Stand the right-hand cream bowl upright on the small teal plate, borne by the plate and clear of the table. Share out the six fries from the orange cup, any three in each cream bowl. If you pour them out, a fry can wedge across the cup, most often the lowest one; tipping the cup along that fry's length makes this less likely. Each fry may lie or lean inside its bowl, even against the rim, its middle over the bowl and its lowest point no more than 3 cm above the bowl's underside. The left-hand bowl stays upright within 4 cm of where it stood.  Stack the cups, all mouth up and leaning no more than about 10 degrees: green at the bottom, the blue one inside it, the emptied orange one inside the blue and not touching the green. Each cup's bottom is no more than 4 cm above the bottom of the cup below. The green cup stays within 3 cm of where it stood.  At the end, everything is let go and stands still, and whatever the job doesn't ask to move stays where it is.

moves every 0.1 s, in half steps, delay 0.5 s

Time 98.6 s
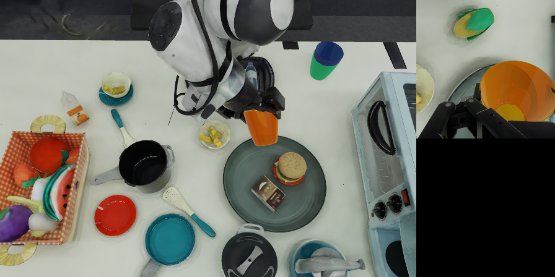C563 R534653346554584507584448483076e511529439

R565486530544500515490
R553494524538498512490
R561496521540496513490
R566498524545496513490
R557500520539496511490
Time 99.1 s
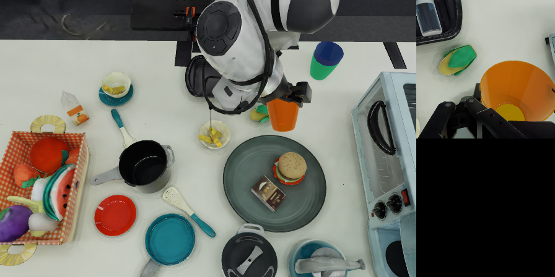C563 R546649354546586524587461471076e516529440

R566500519541494512490
R573498525544492511490
R564498520540492509490
R568498520541490507490
R566498519541490507490
